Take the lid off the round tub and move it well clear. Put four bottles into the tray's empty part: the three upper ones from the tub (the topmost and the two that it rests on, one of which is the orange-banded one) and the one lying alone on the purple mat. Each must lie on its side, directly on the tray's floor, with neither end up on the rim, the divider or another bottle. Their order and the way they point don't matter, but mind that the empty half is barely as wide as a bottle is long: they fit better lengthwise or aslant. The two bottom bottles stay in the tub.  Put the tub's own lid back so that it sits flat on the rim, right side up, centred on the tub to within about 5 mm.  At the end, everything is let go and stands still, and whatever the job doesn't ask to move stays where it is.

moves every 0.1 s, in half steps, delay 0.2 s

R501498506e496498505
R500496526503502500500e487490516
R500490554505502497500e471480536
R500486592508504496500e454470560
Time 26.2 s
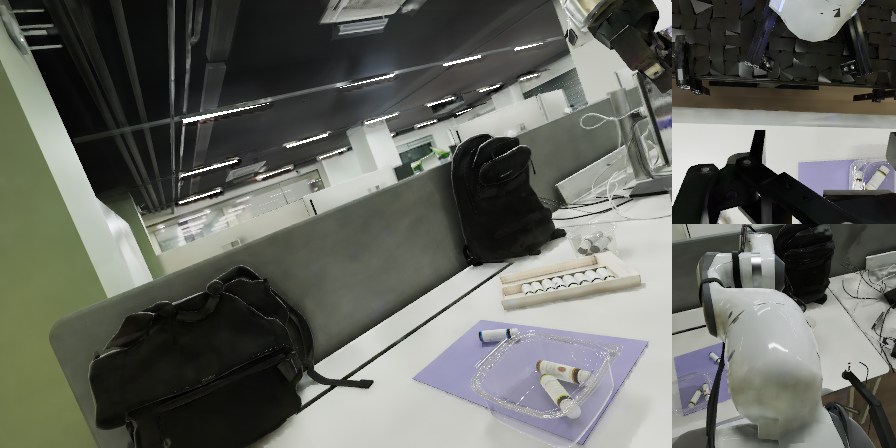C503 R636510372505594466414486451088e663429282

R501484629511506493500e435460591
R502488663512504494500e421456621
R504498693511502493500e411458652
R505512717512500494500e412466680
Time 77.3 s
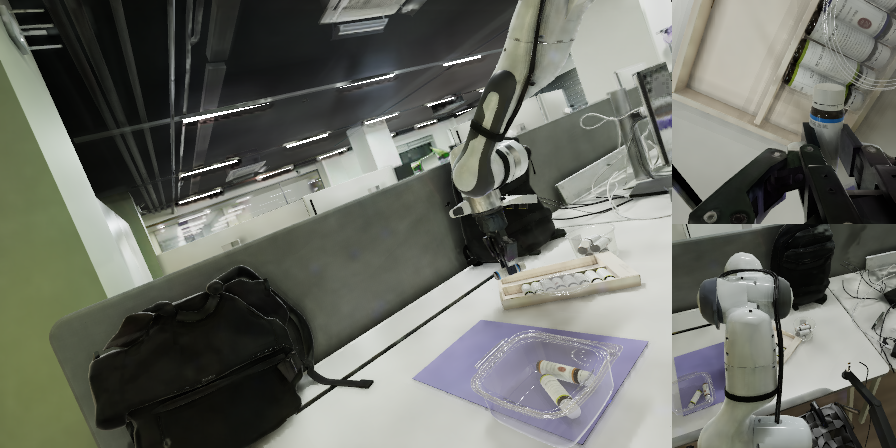C503 R595583467501600500501500400022e631453374

R509528559500474503490
R510530557500478503490
R510532554499480502490
R505532548499482502490
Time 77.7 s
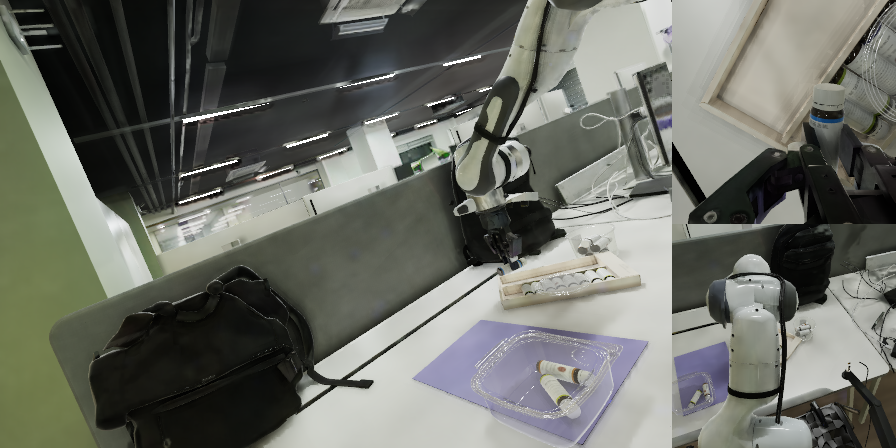C503 R600584474501600500512500401022e633457378

R505534545500484503490
R501536540500484503490
R501536537500486503490
R498532532500488503490
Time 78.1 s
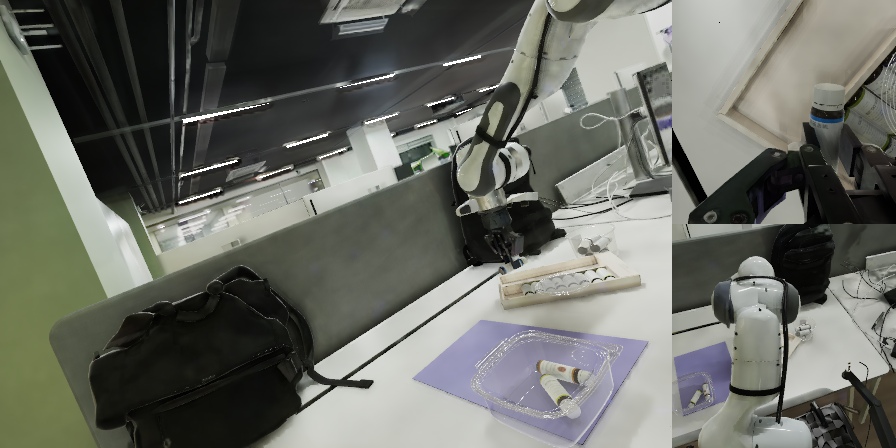C503 R603586478501600500519499402022e635460380

R496530530500488503490
R497530529500488503490
R497530529500488503490
R497530526500490503490
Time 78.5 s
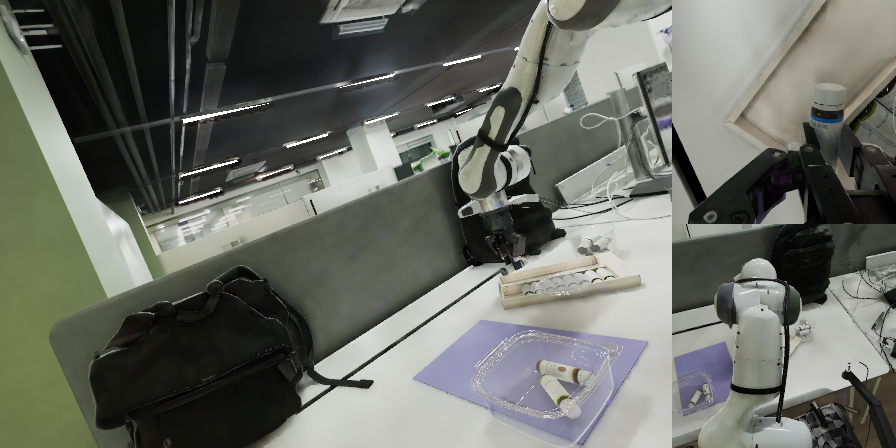C503 R604587480501600500522500403022e635463382

R497528526500490503490
R495526522500492503490
R492524519500492503490
R491524518500494503490
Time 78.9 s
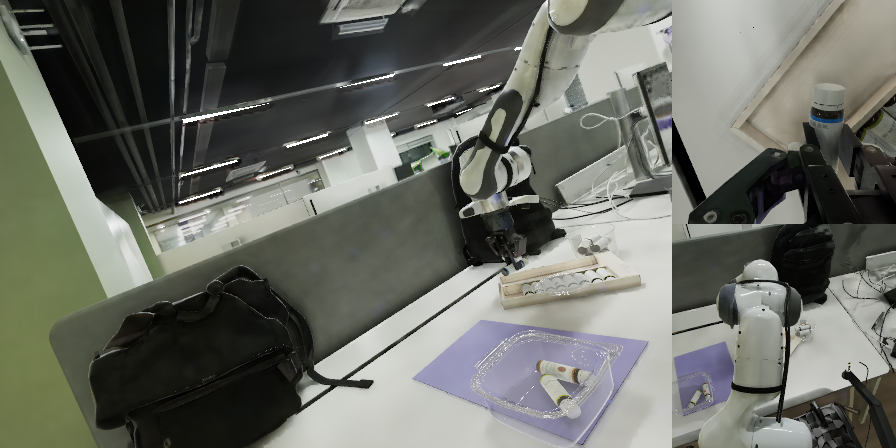C503 R605588482501600500525500403022e636464383

R490522515499494502490
R490522515499494502490
R490522515500494503490
R492520514
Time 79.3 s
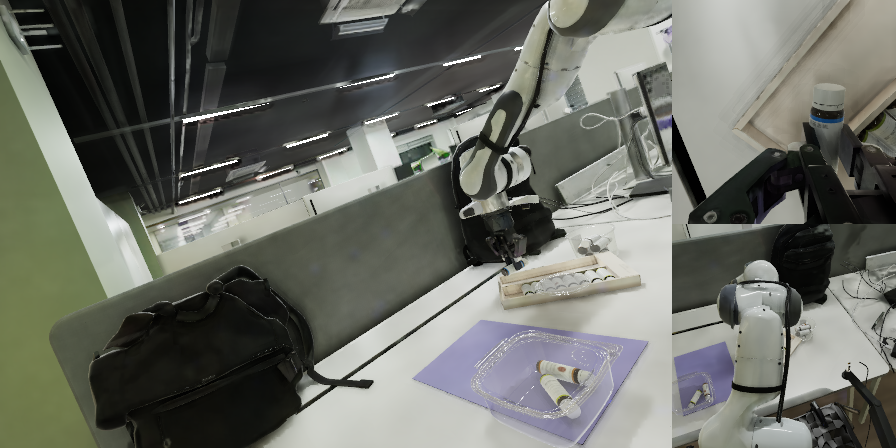C503 R605589482501600499526499403022e636465383

R495516509
R497510507
R499502504
R499496502
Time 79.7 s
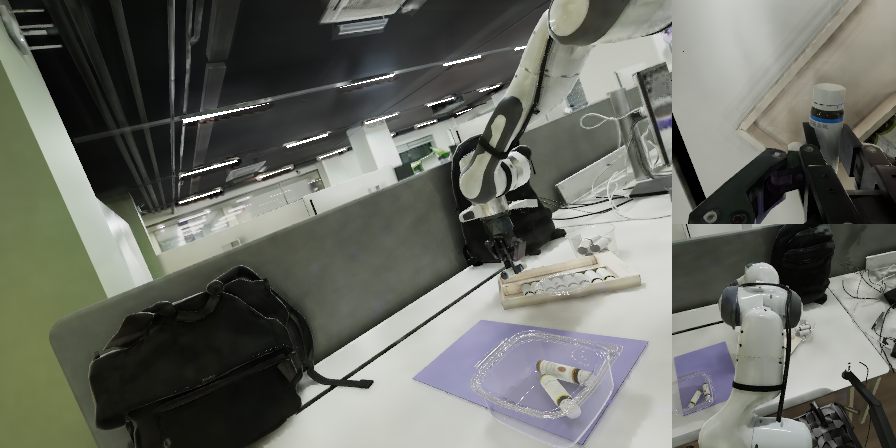C503 R604591484500600499528499404022e636468385

R500494500
R498496499
R500496497
R503498497
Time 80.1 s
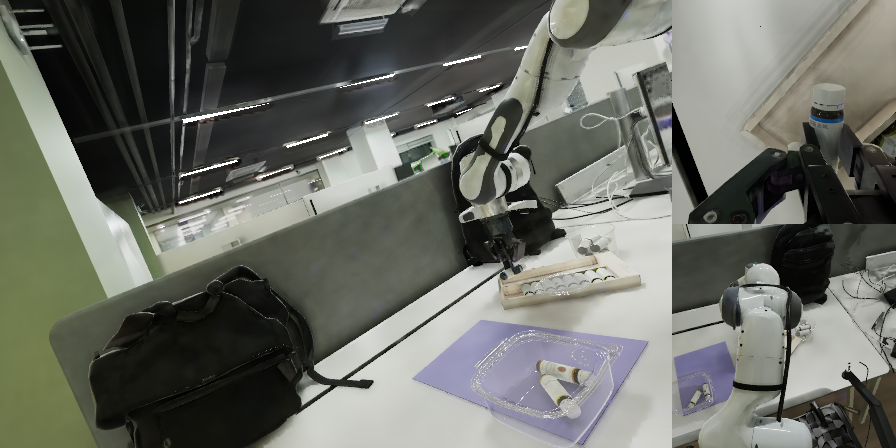C503 R604592485499600499528500404022e636469385

R503498497
R503498497
R503498497
R503498497
R501498496
R501498496
R501498496
R501498496
R501498496
R503498497
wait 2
